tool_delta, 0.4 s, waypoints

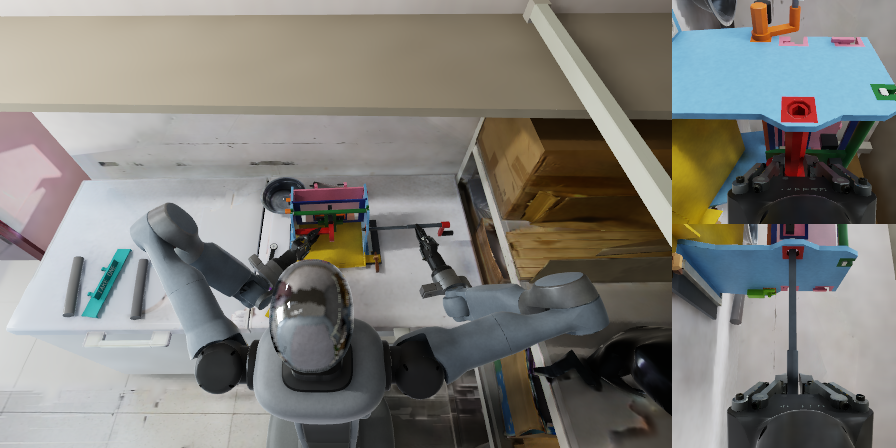R 272 1009 668, -30 1 95, -1 -100 1, 14. L -67 1009 654, 67 0 74, 0 -100 0, 22. Camera 1177, -1 83 56, 100 1 0

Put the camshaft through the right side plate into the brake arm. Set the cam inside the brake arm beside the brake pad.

R565501516500500501486 L500500500500500500478
